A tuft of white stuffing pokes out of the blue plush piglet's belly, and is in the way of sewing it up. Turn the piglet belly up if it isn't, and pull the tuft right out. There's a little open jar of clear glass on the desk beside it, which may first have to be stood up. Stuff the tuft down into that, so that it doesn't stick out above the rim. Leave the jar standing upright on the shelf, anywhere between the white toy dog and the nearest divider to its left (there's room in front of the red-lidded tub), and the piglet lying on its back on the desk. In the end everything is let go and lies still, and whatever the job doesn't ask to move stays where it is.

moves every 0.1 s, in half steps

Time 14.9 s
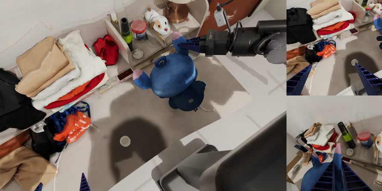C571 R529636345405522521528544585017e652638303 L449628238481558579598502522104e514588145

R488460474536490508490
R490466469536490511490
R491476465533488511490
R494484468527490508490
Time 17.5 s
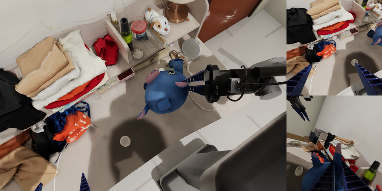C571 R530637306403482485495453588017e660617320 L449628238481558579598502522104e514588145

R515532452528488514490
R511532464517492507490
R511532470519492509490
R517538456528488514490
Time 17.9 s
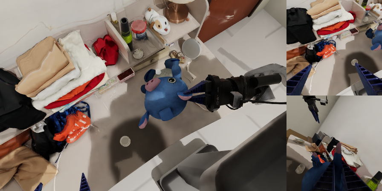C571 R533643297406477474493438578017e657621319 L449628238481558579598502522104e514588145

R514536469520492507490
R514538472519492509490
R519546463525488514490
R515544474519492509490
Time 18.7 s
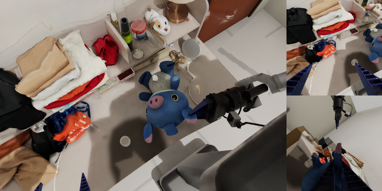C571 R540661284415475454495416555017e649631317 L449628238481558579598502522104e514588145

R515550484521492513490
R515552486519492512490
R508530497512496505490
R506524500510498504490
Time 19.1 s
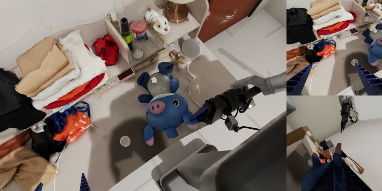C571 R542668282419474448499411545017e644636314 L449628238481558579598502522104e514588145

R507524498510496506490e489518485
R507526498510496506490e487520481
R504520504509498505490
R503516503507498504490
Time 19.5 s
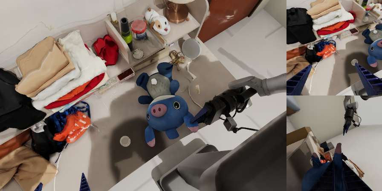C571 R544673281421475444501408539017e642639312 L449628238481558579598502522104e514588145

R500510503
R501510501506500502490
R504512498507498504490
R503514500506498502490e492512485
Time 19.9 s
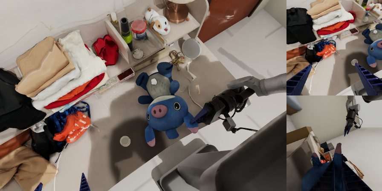C571 R544675280423476441502407536017e640640312 L449628238481558579598502522104e514588145

R501512501504498504490e496512483
R500504506
R499500504
hold
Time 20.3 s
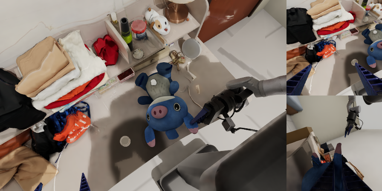C571 R545676280423475441504406535017e639641310 L449628238481558579598502522104e514588145

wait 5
R500506500
R500510500
R500508500499500499540
R500502500500500500540
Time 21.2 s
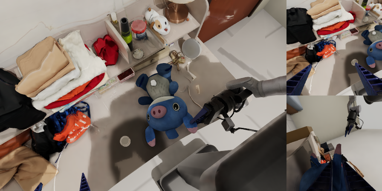C571 R545677281423475441504406535035e639642309 L449628238481558579598502522104e514588145

R500502500500500500540
R500502500500500500524
R499502499499500499510
hold
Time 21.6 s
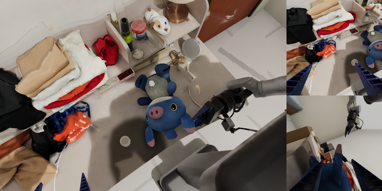C571 R545677281423475441504406535068e639642309 L449628238481558579598502522104e514588145

hold
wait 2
R524502518
R548502537
R549506541
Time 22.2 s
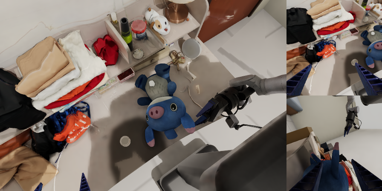C571 R550677285423475441504407535068e640640310 L449628238481558579598502522104e514588145

R546496541
R549486544
R548486542e530482505
R554466548501502499508e543470509
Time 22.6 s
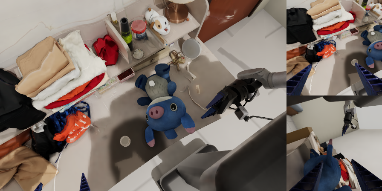C571 R560674293423475441503407535070e645637312 L449628238481558579598502522104e514588145

R563448561503502500508
R541462539501500501505
R510488509
hold
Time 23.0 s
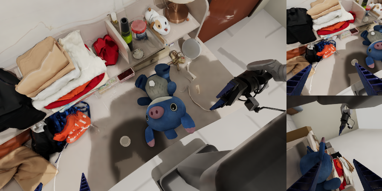C571 R567669299423476441503406535076e651631315 L449628238481558579598502522104e514588145

hold
hold
R478496489509500487478
R457492476520498475478
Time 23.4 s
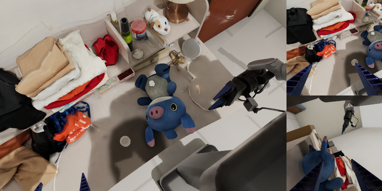C571 R563669298421484440496405530061e653628316 L449628238481558579598502522104e514588145

R451482468524496473467
R448480468525496472477
R448480468525496472466
R448482465524496473477
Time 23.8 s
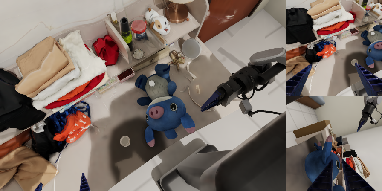C571 R553668292422513439474404513018e659614322 L449628238481558579598502522104e514588145

R453496466519496479477
R458506469515496484488
R469524475508498491500
R476530479
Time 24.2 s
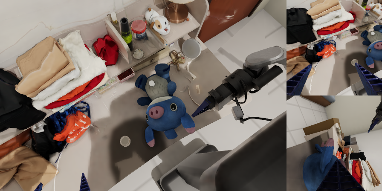C571 R545670286425525439465407505000e655612327 L449628238481558579598502522104e514588145

R499538489
R518534497
R527532500
R524530503
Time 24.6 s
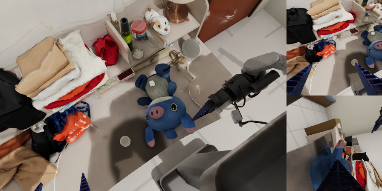C571 R548676285425526439465407504000e655616324 L449628238481558579598502522104e514588145

R524528503
R524528503
R524526503
R523526504
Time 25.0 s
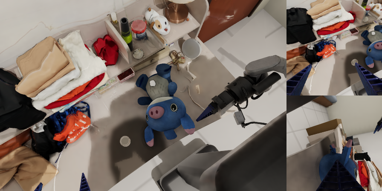C571 R553682285425526439465407504000e657616322 L449628238481558579598502522104e514588145

R524486516
R522448527
R534436546500500500518
R546442557500500500518
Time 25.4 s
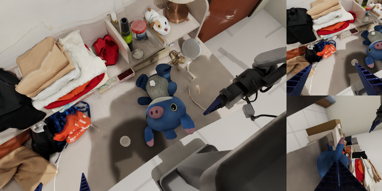C571 R559673291425525439464407505011e661609323 L449628238481558579598502522104e514588145

R540462551501500501535
R526478534501500501524
R520488526501502499512
R516490522
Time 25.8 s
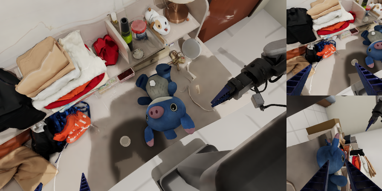C571 R565668298425525440464407505040e664602323 L449628238481558579598502522104e514588145

R512492516
R511494515
R511494515
R509494514
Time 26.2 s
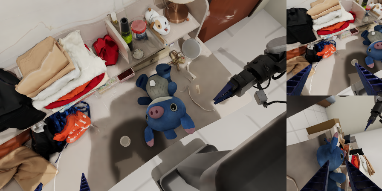C571 R567666300425525440464407505040e665599323 L449628238481558579598502522104e514588145

R509496514
R509496514
R506498508
R502500504
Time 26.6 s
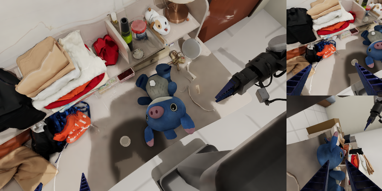C571 R568666302425526440464407505040e665598323 L449628238481558579598502522104e514588145

hold
hold
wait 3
R475500486501500501484
R450500469501500501484
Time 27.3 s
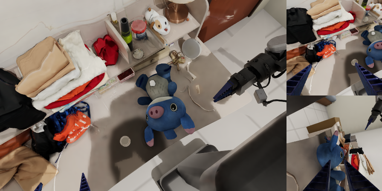C571 R565666301424527441464407504029e664599324 L449628238481558579598502522104e514588145

R442494457499498501491
R443496455497498500484
R441498455499498501484
R445498457499498501492
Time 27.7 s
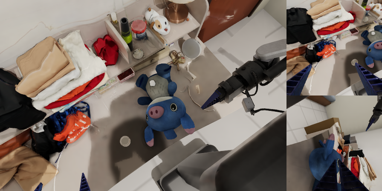C571 R553666293424526440464407504008e660605326 L449628238481558579598502522104e514588145

R446508458499498501492
R446518458500498500493
R463528467
R480532477
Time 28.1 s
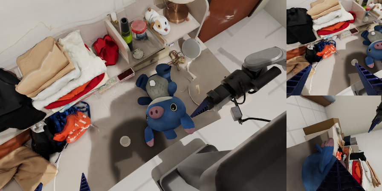C571 R543670286425526439465407504000e655613327 L449628238481558579598502522104e514588145

R504536490
R522534493
R530532497
R527528497
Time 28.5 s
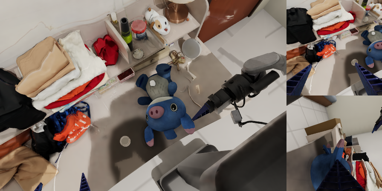C571 R547677285425526439464407504000e655616324 L449628238481558579598502522104e514588145

R525526498
R524526497
R514516499
R513514498
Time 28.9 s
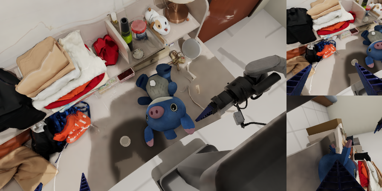C571 R552681284425526439464407504000e657617322 L449628238481558579598502522104e514588145

R513514498
R513514498
R507508498
R507508498
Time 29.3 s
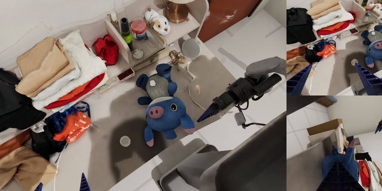C571 R554683284425526439464407504000e657618321 L449628238481558579598502522104e514588145

R507510498
R508512499
R510510498
R507506498
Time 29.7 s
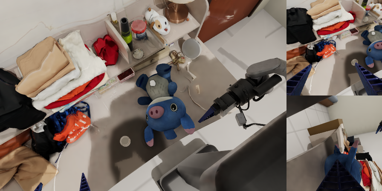C571 R556685284425526439464407504000e658619320 L449628238481558579598502522104e514588145

hold
hold
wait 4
R490460505
R484420510
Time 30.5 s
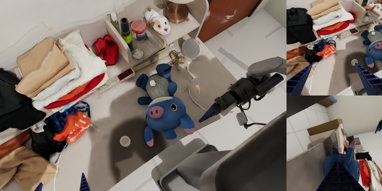C571 R555681285425526440464407505000e658617321 L449628238481558579598502522104e514588145

R468414506
R457428497
R444458488
R436484481
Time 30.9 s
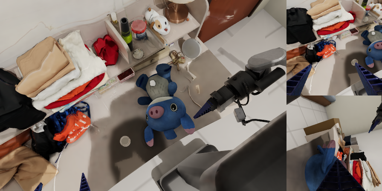C571 R545669285425526440464407504000e656612326 L449628238481558579598502522104e514588145

R455494482
R474514487
R480534490
R497540495
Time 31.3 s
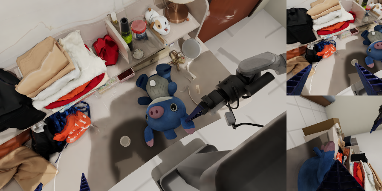C571 R539672282425526439465407504000e651617327 L449628238481558579598502522104e514588145

R515536498
R528532498
R530528500
R530528500
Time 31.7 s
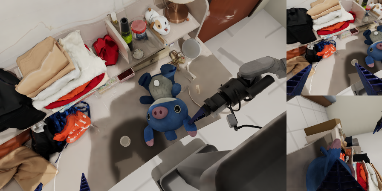C571 R544678281425526439465407504000e653619324 L449628238481558579598502522104e514588145

R530526500
R518516500
R516514500
R517514502
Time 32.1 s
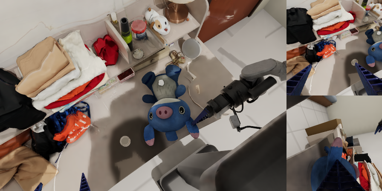C571 R548682281425526439465407504000e655620322 L449628238481558579598502522104e514588145

R517516502
R510510501
R507510501
R510510501
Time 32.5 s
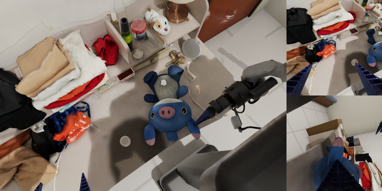C571 R550684281425526439464407504000e656621321 L449628238481558579598502522104e514588145

R511512502
R511510499
R508508499
R503504500
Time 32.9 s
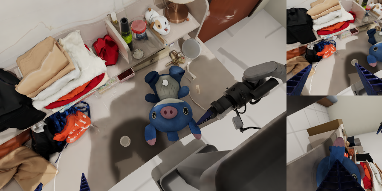C571 R552686281425526439464407504000e656621320 L449628238481558579598502522104e514588145

hold
hold
hold
hold
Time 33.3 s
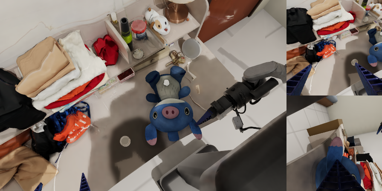C571 R552686281425526439464407504000e656621320 L449628238481558579598502522104e514588145

hold
hold
hold
R503504500
R507506501
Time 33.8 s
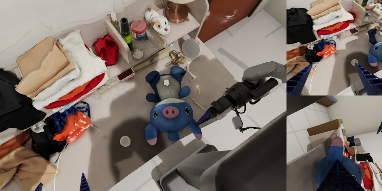C571 R552686281425526439464407504000e656621320 L449628238481558579598502522104e514588145

R507502501
R504498501
R504494501
R504492501
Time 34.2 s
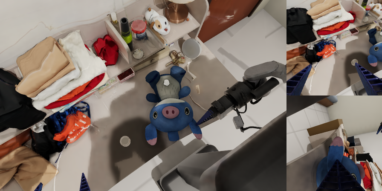C571 R553686282425526439464407504000e657621319 L449628238481558579598502522104e514588145

R504490504
R504488504
R504486504
R506484505
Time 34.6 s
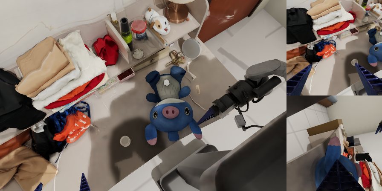C571 R554683282425526439464407504000e658618320 L449628238481558579598502522104e514588145

R520464520
R532446533
R540440551500500500528
R545442561499500501528
